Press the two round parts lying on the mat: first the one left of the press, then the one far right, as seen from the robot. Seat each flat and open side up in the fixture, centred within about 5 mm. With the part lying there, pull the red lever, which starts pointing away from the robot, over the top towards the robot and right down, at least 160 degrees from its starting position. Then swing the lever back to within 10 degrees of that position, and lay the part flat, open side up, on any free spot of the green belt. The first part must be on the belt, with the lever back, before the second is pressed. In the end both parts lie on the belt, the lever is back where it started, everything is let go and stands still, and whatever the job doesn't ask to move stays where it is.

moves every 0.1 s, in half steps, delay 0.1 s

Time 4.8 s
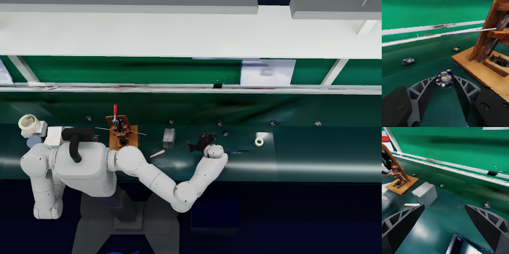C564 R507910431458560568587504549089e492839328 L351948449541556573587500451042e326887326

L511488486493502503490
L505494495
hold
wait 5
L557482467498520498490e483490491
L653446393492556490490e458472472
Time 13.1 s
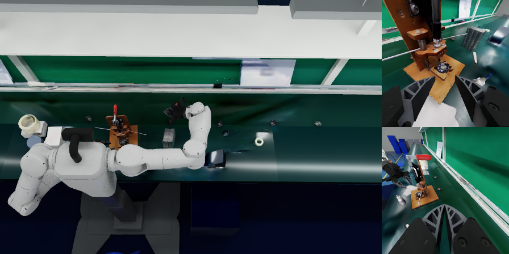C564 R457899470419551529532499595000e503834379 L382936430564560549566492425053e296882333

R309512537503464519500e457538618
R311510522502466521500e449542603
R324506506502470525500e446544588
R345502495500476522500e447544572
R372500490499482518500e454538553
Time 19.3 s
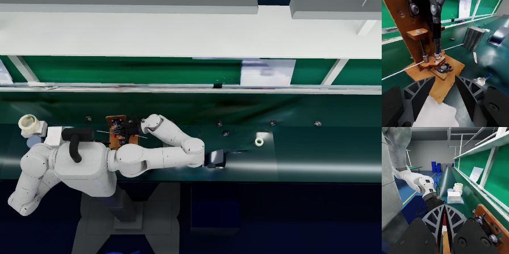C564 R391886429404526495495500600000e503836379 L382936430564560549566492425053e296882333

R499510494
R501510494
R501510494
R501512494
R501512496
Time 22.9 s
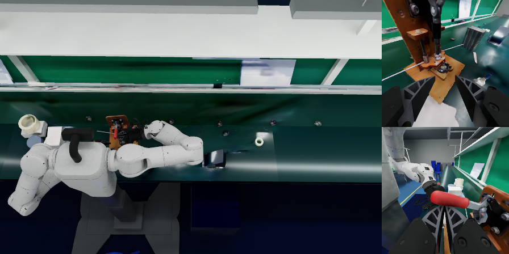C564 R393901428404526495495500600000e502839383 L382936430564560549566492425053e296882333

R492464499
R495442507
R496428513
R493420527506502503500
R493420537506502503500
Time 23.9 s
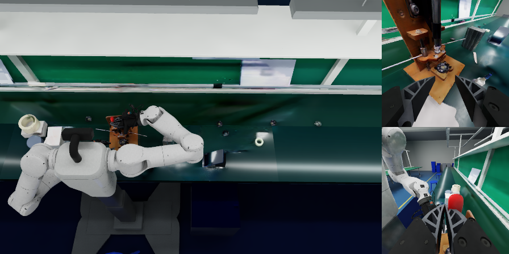C564 R390879438404526495495501600000e502836385 L382936430564560549566492425053e296882333

R498482536
R498484536
R498488536
R497492538
R497494538
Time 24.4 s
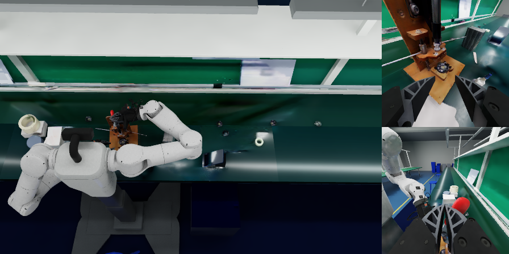C564 R390877445404526495495501600000e500837390 L382936430564560549566492425053e296882333

R497494538
R498496536
R498498536
R498502536
R498504536
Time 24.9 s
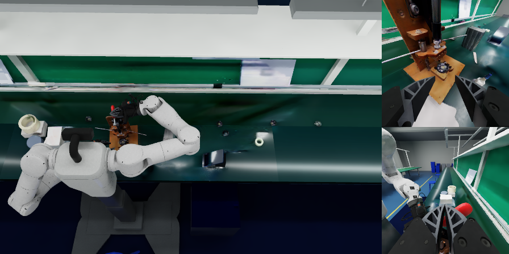C564 R389877452404526495495501600000e498838395 L382936430564560549566492425053e296882333

R496504534
R496504532
R497508530
R497514528
R497518526
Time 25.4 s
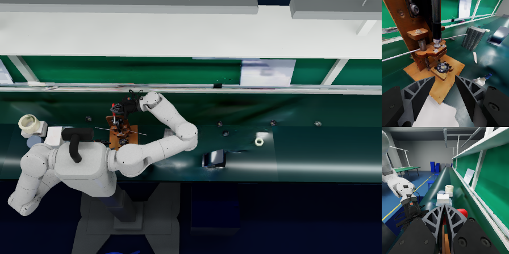C564 R388879460404526496495500600000e495840401 L382936430564560549566492425053e296882333

R497518526
R498520524
R498522522
R499524520
R497526520
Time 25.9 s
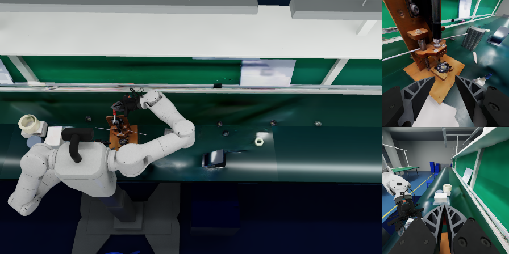C564 R388883466403526496496500600000e492841406 L382936430564560549566492425053e296882333

R498516512
R504490503500500500514
R510466500500500500509
R524452504500500500528
R533448506502500502521
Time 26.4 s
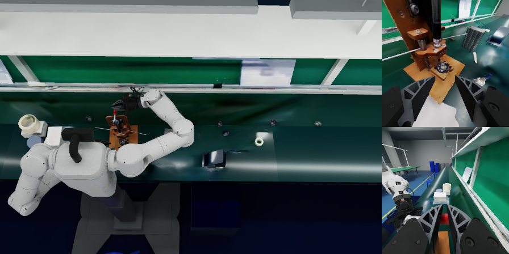C564 R389883467404527495495501600013e491841406 L382936430564560549566492425053e296882333

R539448507502500502536
R539450507502500500525
R537452511502502500534
R535454510502502500522
R519472505502502500512
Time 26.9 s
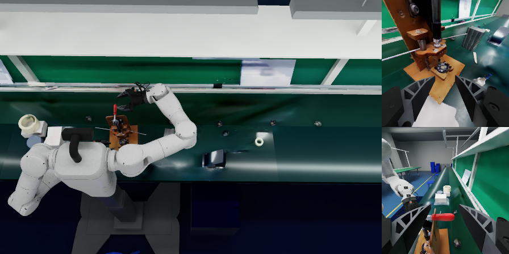C564 R398872468404526495495501600067e494838403 L382936430564560549566492425054e296882333

R507486505
R500494502
R500494502
R498494500
R498494500
R500496502
hold
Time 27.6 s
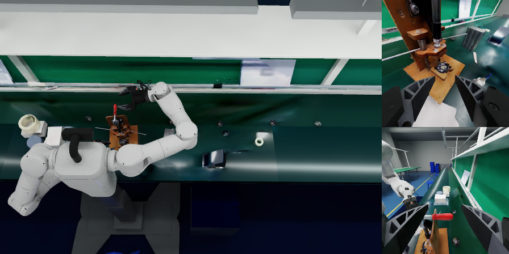C564 R400869469404526496496500600073e495837401 L382936430564560549566492425054e296883334

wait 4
L509504508505502497500e498506510
L533514522512504492500e494516533
L553532534520506487500e489528561
L557542543525506486500e486530581
L541550542524504488500e485526587
L522542538520502491500e486518577
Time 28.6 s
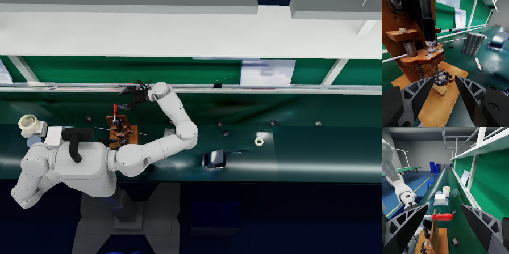C564 R400869469404526496496500600073e495837401 L391940436570547555563496423054e295886343

L506532525513502496500e491510551
L502514513e496504524
L501506504
hold
hold
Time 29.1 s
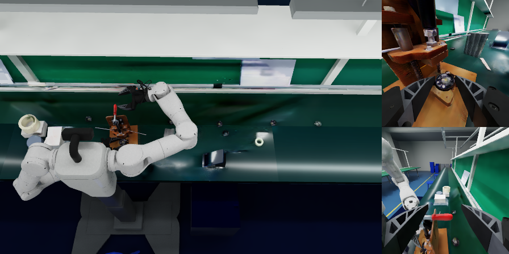C564 R400869469404526496496500600073e495837401 L394946442572537558562501422054e293889353

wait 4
L505506505498496500500
L508512510
L507514505498496498500
L502514502
L502510500
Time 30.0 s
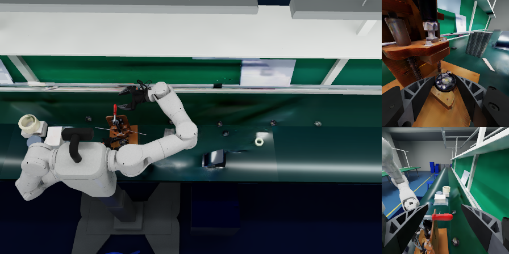C564 R400869469404526496496500600073e495837401 L395948443571537560564500423054e295890354

L502506498
L500504498500500502476
L498504498500500502476
L498504500500500502486
L498504500500500502489
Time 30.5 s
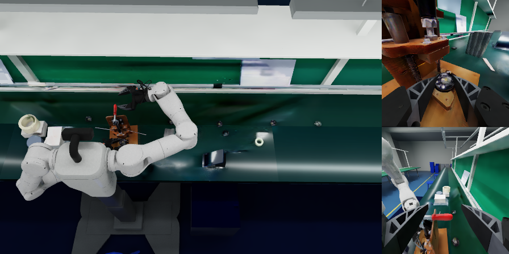C564 R400869469404526496496500600073e495837401 L395949443571537560565500424042e295890353

L498504500500500502489
L498504500500500502489
L491490492500502502490
L484476485499506504490
L465458469486502510490
L449448456473496516490
L441434453471498513490
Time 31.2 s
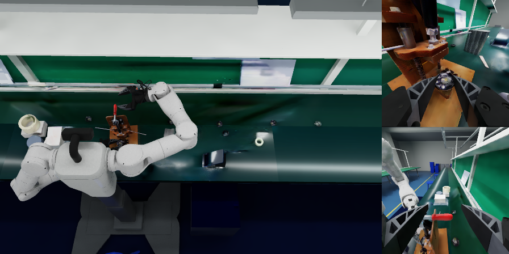C564 R400869469404526496496500600073e495837401 L390945439569546556564498423042e289886352

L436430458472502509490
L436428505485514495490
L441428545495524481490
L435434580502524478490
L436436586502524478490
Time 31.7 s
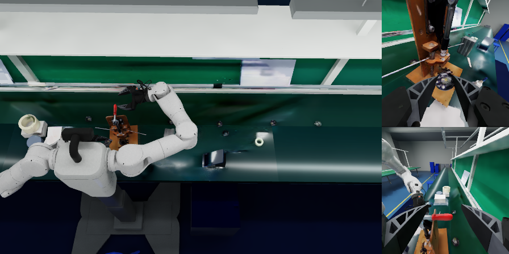C564 R400869469404526496496500600073e495837401 L376928437577551538554481418038e275873355

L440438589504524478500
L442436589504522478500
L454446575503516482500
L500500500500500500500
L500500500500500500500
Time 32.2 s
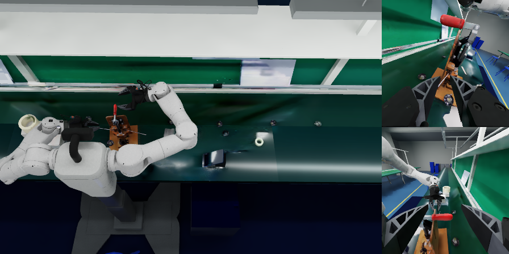C564 R400869469404526496496500600073e495837401 L364916454590537524535474410031e272871369

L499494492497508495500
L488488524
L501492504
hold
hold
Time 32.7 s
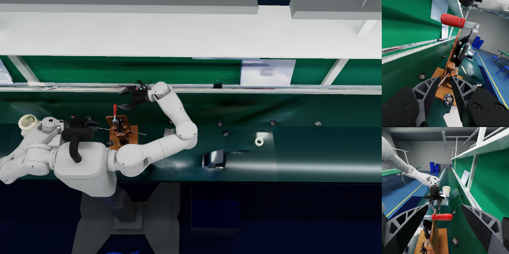C564 R400869469404526496496500600073e495837401 L364916453590537522533473410031e271871369

hold
L502502488504498503506
L502508478507496505506
L501516470509498506500
L500514476505498505500
L500514478505498505514
L500514476507498505514
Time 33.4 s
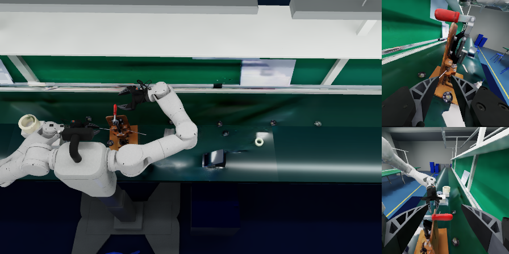C564 R400869469404526496496500600073e495837401 L364918449589538526536478409036e270869365

L501518472507498507508
L503518472507498507500
L503516472507498507500
L503516472507496507500
L502512476507498505500
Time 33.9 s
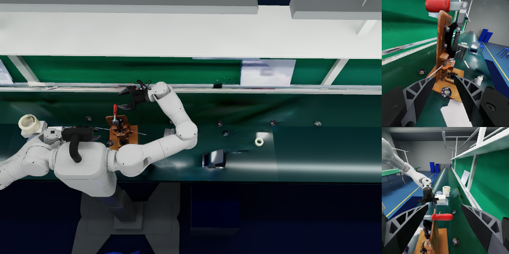C564 R400869469404526496496500600073e495837401 L365922443585542532540488409049e268866360

L503518480506500503511
L506526491504498503511
L510532492503498505507
L510530492
L509528494504498503500
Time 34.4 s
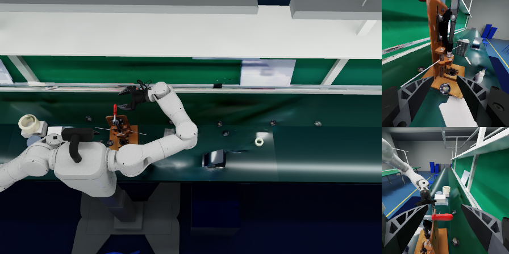C564 R400869469404526496496500600073e495837401 L366927440583543534541493409060e269866357

L507528495506496503500
L510528492506498503500
L505520493
L506520499500500502507
L507522505502500502507
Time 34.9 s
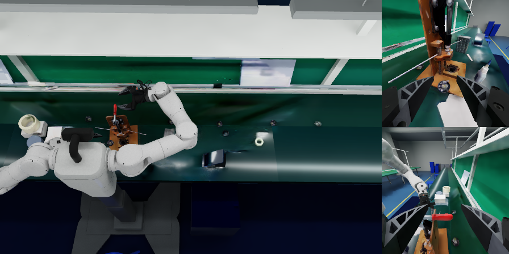C564 R400869469404526496496500600073e495837401 L368933439582544537543497410061e272870356

L510526504
L510522504
L508520503
L507518505
L506518503502498500500
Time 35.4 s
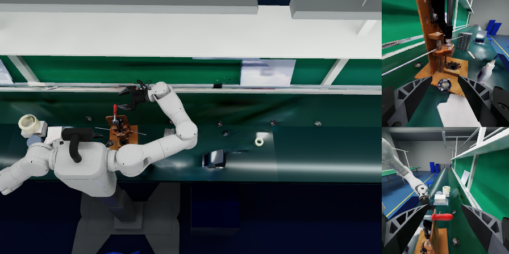C564 R400869469404526496496500600073e495837401 L370938440581544538543498410066e274873356

L506514503
L506514501
L506512503
L504510503
L504508501
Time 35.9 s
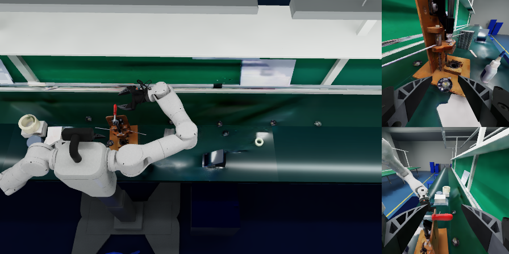C564 R400869469404526496496500600073e495837401 L371942441581544539544499410066e277876357

L504510501
L504510501502500502500
L502508500
L502508500
L502508502
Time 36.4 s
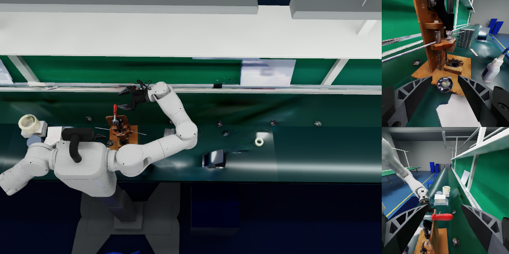C564 R400869469404526496496500600073e495837401 L372944441581544539544500410066e278877357

L504508503
L504508501
L504508501
L502508500
L502508500
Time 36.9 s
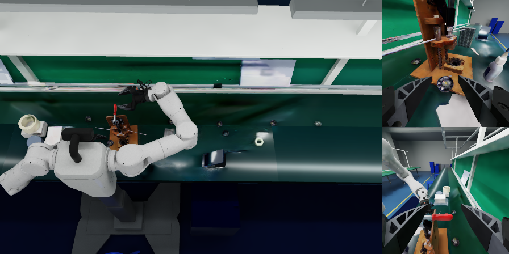C564 R400869469404526496496500600073e495837401 L372946441581544539544500410066e279879357

L504510501
L504506501
hold
hold
hold
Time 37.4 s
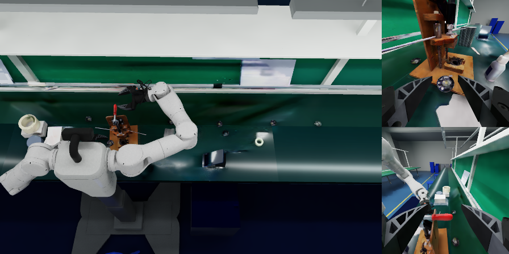C564 R400869469404526496496500600073e495837401 L373947442581544539544500410066e280880358

hold
L504512501e506506503
L511534504500502502500e518518511
L513538504e522522514
L509518506e513512508
L504504503
hold
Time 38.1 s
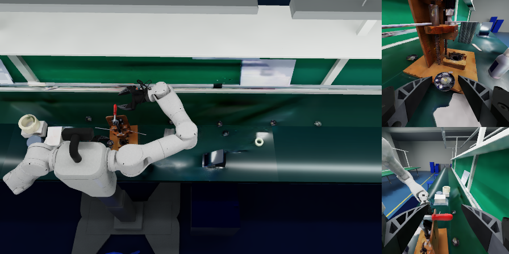C564 R400869469404526496496500600073e495837401 L375952442581545538543500410066e283883359

hold
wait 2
L498504500500502500490
L498508500500502500490
L500508502500500500488
L502504500500500500493
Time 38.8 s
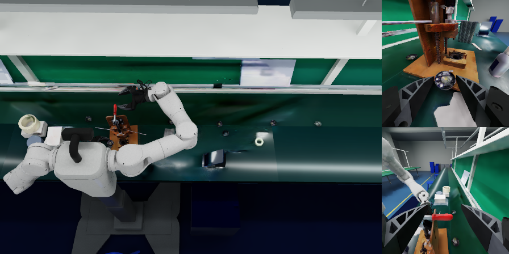C564 R400869469404526496496500600073e495837401 L374953442581545538542500409056e283883360

L500502500500500500475
L498502500500500502478
L498502500500500502487
L498502500500500502489
L498502500500500500489
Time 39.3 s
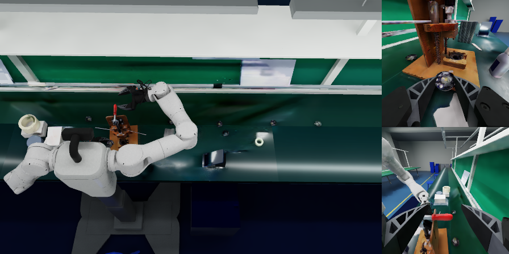C564 R400869469404526496496500600073e495837401 L375953442581545538542500409042e283883360

L498502500498500500489
L498484500
L496466499
L484432499501504492490
L470412499500510488490
L457404503498512487490
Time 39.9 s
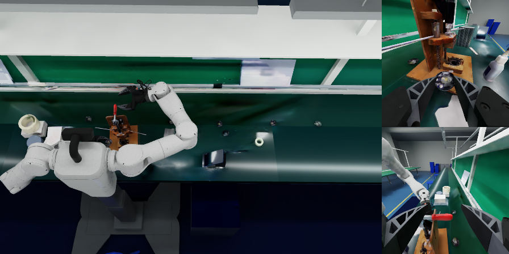C564 R400869469404526496496500600073e495837401 L373945442583543535540498408042e279879360

L455398504498512486490
L451406524500512488490
L450414542500512490490
L452424567502508490490
L452436579501506492490
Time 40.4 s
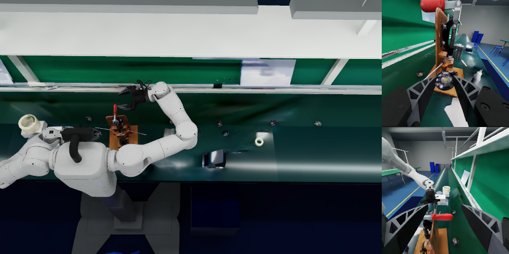C564 R400869469404526496496500600073e495837401 L361923446591535524529491405042e270869364

L464450569501504492490
L474456556503502492490
L489474529
L498486514
L502494502
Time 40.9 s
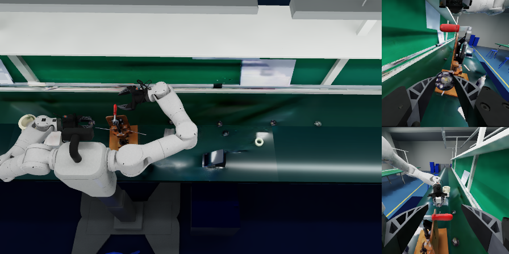C564 R400869469404526496496500600073e495837401 L354914458593531521526490404042e271870371

L502494502
L502494500
L502496500
L502496500
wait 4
L498506514502496502490e504506503
L493526550502484502490e517522509
L488554593503468505490e537544519
L486578624501458506490e558562530
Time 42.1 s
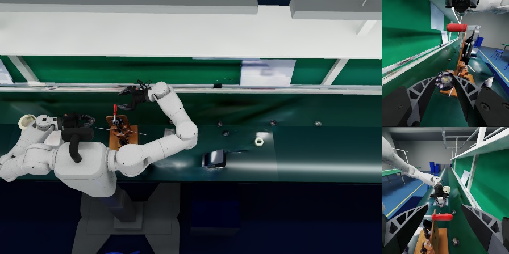C564 R400869469404526496496500600073e495837401 L353917465590531530534492406042e274873373

L494594639499454506490e576572544
L507602643499452508490e592570555
L525604634496454510490e601562562
L545598615496462510490e606550565
L561584594496470511490e605536563
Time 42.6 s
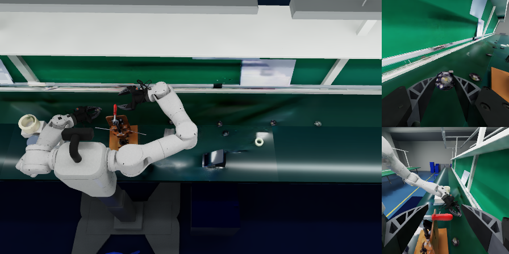C564 R400869469404526496496500600073e495837401 L352942499568539563569496428042e293888383

L567566571496478511490e594522555
L562544550496484510490e574512543
L542526528497492506490e546504526
L521510510e520500512
L502506502
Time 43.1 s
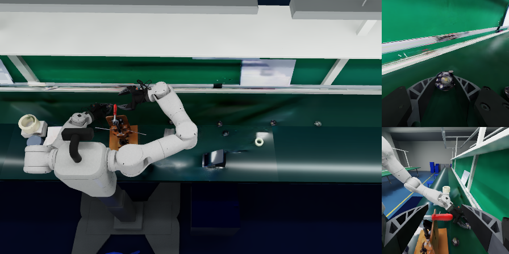C564 R400869469404526496496500600073e495837401 L365955512554545571580500440042e311893394

L498504502
hold
hold
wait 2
L500510500
L500518500
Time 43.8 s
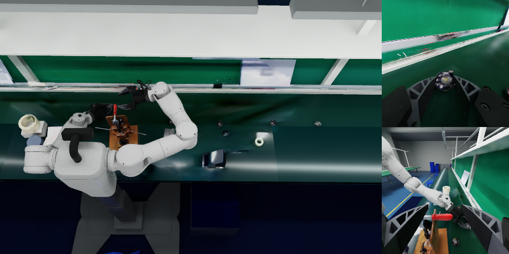C564 R400869469404526496496500600073e495837401 L365956513554545571580500440042e311893395

L500516498
L502508498
L502504498500500500519
L502502498500500500519
L502502498500500500514
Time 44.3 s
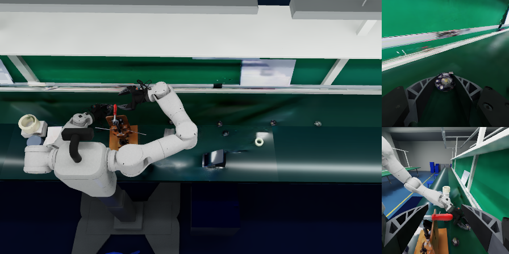C564 R400869469404526496496500600073e495837401 L364958513554545571580500440052e313893396

hold
hold
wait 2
L498488498
L497474495
L480458476
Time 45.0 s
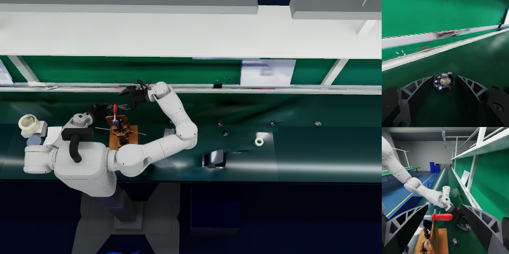C564 R400869469404526496496500600073e495837401 L365957512554545571580500440059e311893394

L463454457
L451458443500500500460
L450458440500500500460
L458464450500498500460
L468474462500498502472
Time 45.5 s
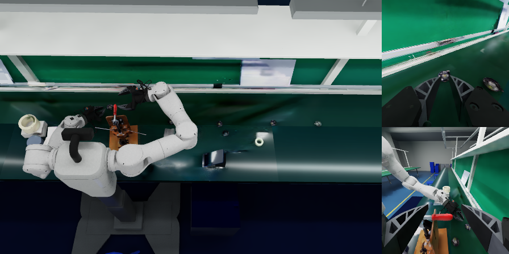C564 R400869469404526496496500600073e495837401 L357946501554545571580500440021e300893382

L483486479498500500486
L491494494
hold
hold
hold
